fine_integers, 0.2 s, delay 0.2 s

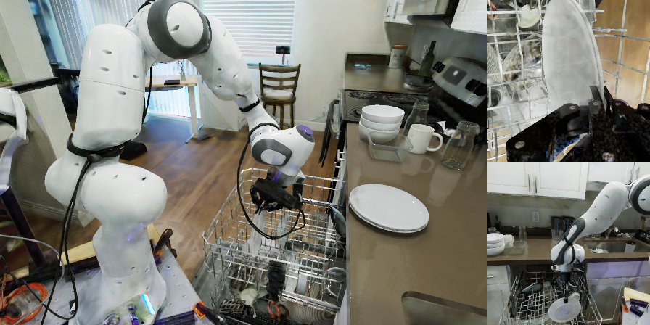R 445 67 -120, -23 31 -92, -54 75 38, 6. Camera -31 -508 489, 51 71 -48, 81 -58 0
44496,6737,-11983,9128,-28207,-5606,609

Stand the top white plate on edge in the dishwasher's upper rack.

44954,6377,-14111,9113,-28316,-5361,0
